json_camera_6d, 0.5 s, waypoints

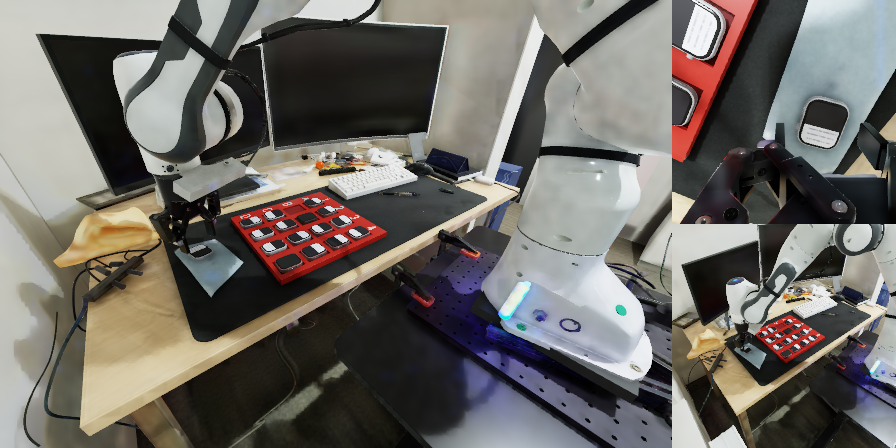R -301 37 575, -3 85 53, -41 47 -78, 66. Camera 368, 1 -86 -52
{"arm": {"position": [-0.301, 0.037, 0.575], "rotation": [0.911, 0.240, -0.335, -0.411, 0.474, -0.778], "gripper": 0.066}}

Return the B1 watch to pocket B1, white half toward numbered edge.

{"arm": {"position": [-0.304, 0.057, 0.582], "rotation": [0.791, 0.319, -0.522, -0.612, 0.407, -0.678], "gripper": 0.066}}
